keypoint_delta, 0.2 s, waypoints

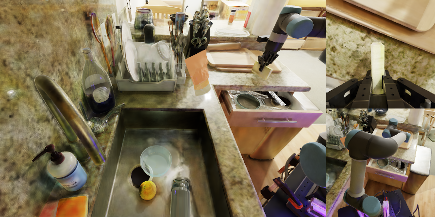R 588 431 831, 0 100 -1, 94 1 35, 11. Camera 502, 2 68 74, 100 -2 0

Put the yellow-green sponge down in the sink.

R427474413511500510492500497
